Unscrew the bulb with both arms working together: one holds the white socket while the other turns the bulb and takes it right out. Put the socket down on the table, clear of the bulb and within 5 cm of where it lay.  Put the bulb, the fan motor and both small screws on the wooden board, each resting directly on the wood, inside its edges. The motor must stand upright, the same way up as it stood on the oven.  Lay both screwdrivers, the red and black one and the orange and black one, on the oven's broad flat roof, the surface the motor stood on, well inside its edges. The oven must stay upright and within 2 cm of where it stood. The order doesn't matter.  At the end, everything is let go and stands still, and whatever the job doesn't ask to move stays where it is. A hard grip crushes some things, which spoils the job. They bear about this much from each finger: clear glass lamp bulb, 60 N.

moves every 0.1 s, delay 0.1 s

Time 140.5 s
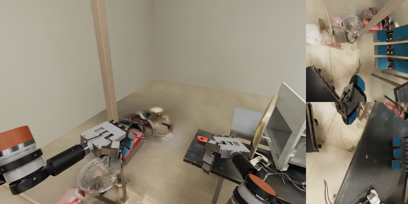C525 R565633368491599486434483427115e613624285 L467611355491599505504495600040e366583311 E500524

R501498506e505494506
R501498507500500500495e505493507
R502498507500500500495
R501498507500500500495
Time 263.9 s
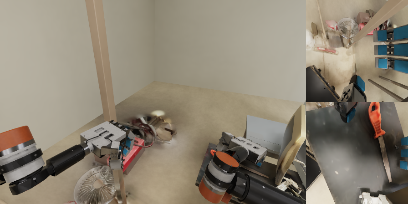C525 R583632364478597491403477493140e598613293 L466614351491599505504495600040e364585306 E500524

R499501499
R498501499
R498501499
R498501499
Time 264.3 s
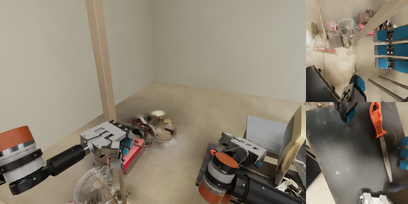C525 R583633363478597491403477493140e598613293 L466614351491599505504495600040e364585306 E500524

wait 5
R500500499
R499501499
hold
R499501499
R499502498
R499501499
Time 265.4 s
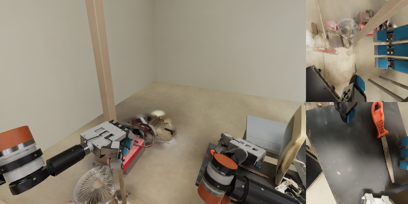C525 R582634363478597491403477493140e598613293 L466614351491599505504495600040e364585306 E500524

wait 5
R500500500
R502500501500500500495
R504499503500500500495
R505498504500500500495
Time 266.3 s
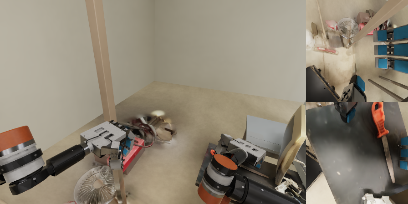C525 R582634363478597491403477493137e598614293 L466614351491599505504495600040e364585306 E500524

R505498504500500500495
R505498504500500500495
R506498504
R506498504500500500496
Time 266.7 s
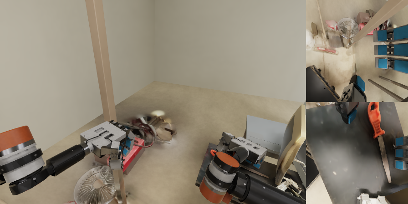C525 R584633364478597491403477493124e599613293 L466614351491599505504495600040e364585306 E500524

R505499505500500500495
R505499505500500500496
R505499504
R505499504
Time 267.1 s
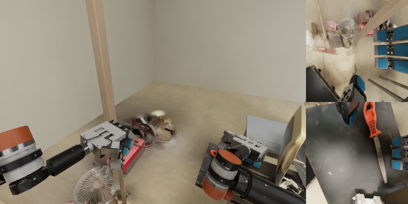C525 R587633366478597491403477492112e601613294 L466614351491599505504495600040e364585306 E500524

R505499504
R505499504500500500495
R505499504500500500495
R506500504500500500495
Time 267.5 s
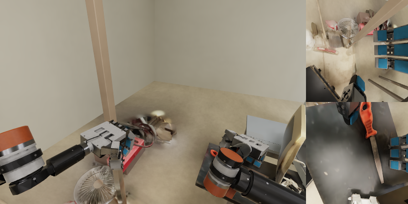C525 R589632368478597491403477492106e602612294 L466614351491599505504495600040e364585306 E500524

R506500504
R505500504500501500495
R505500504
R505500504500500500495
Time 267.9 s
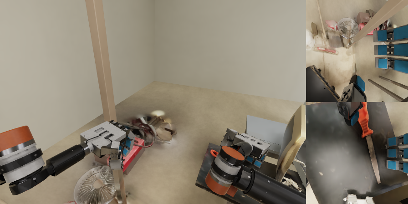C525 R591633370478597491403477493096e604612295 L466614351491599505504495600040e364585306 E500524

R505500504500500500495
R505500504500500500496
R504500504
R504501503
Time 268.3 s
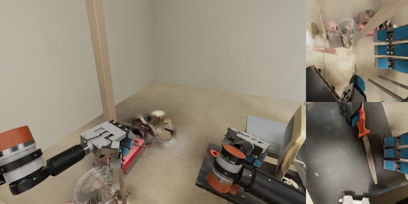C525 R593633372478597491403477493084e605611295 L466614351491599505504495600040e364585306 E500524

R505501503
R505501504500500500495
R504501504500500500495
R503500502
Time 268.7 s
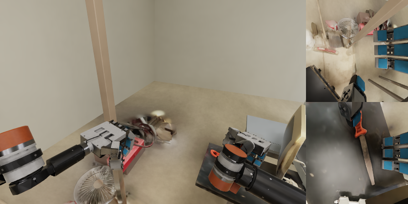C525 R595633373478597491403477493078e606611295 L466614351491599505504495600040e364585306 E500524

R503500501500500500495
R503501502500500500495
R503501502
R502501502500500500495
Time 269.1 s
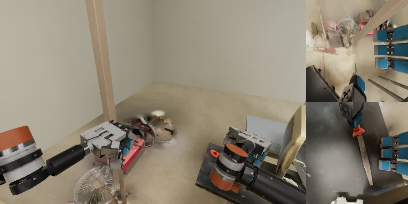C525 R596633374478597491403477492071e607611295 L466614351491599505504495600040e364585306 E500524

R502501502500500500495
R502501502
R502501502
R502501501500500500495
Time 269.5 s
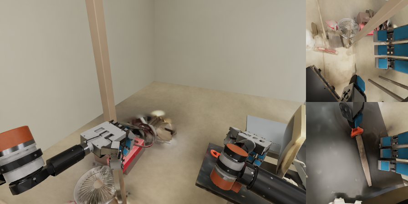C525 R596634375478597491403477492067e607611295 L466614351491599505504495600040e364585306 E500524

R502501501
R502501501
R502500501
R502500501
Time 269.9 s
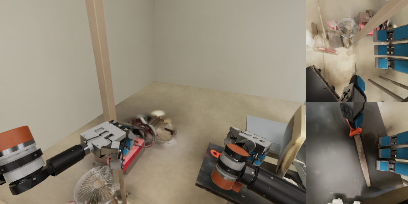C525 R597634375478597491403477492060e607611295 L466614351491599505504495600040e364585306 E500524

R502501502500500500496
R502501502
R502501501
R501501501
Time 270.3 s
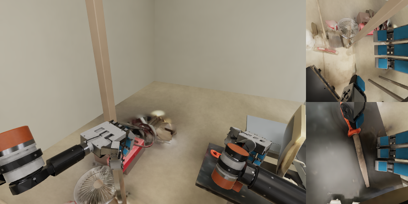C525 R598635376478597491403477492054e608611295 L466614351491599505504495600040e364585306 E500524

R501501501
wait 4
R500498500
R500495500
R497492497501498499496
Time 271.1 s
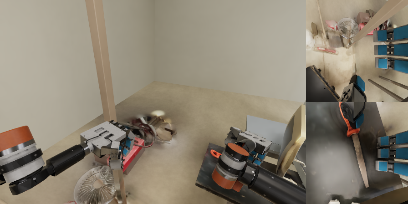C525 R598634376478597491403477492055e608611295 L466614351491599505504495600040e364585306 E500524

R493490495501497499500
R494493496501498499506
R492494495501498499500
R490495493501497498500
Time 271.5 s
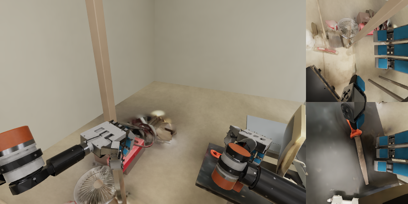C525 R596631374480598492403479489049e608611295 L466614351491599505504495600040e364585306 E500524

R489495493501497498500
R489495493501497499500
R492495495
R492496495501498498500
